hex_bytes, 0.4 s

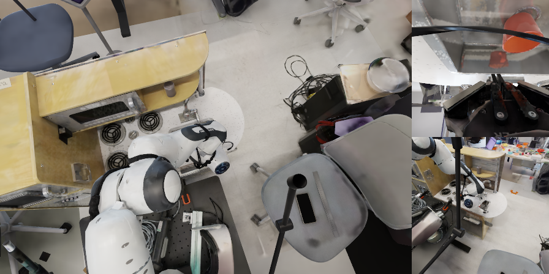R -31 1048 378, -29 63 72, -93 0 -38, 7. Camera 1070, 0 96 29, 100 0 0

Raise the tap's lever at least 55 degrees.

7FB7FE8888087F27F5FFE
